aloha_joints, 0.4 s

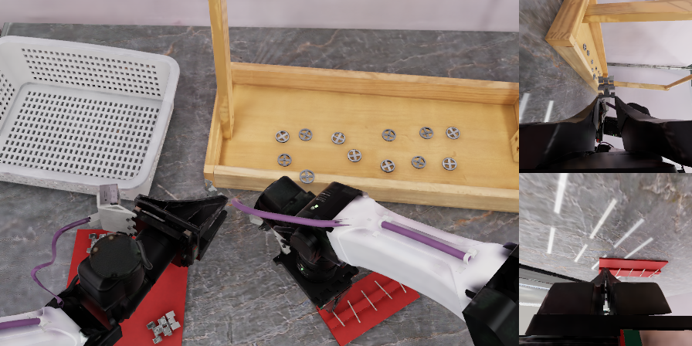R joints 45 105 69 -55 1 8, 194 -95 32, 0 -1 -100, 62 -78 0, 0. L joints -38 81 15 54 -11 -92, 297 72 133, 88 -44 -20, 18 -9 98, 31. Camera -23 -3 841, 47 2 -88, 3 -100 0
[-0.666, 1.405, 0.266, 0.941, -0.199, -1.599, 0.36, 0.790, 1.838, 1.206, -0.955, 0.019, 0.143, 0.00]

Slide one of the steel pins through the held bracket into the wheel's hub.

[-0.666, 1.405, 0.266, 0.941, -0.199, -1.599, 0.00, 0.718, 1.521, 1.027, -0.738, 0.025, 0.052, 0.00]
